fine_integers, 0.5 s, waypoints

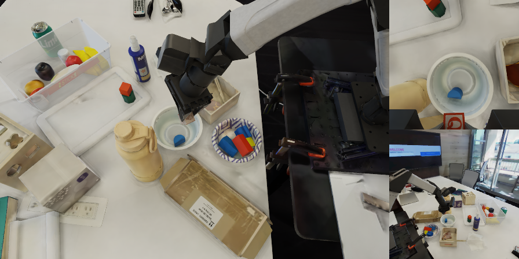R 462 17 158, 37 -11 -92, -77 -60 -24, 25. Camera 424 341 723, 3 -45 -89, -100 -7 0
46229,1749,15838,-26791,13734,-5882,2487

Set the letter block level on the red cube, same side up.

58654,-8000,16668,-28536,6987,-13221,0
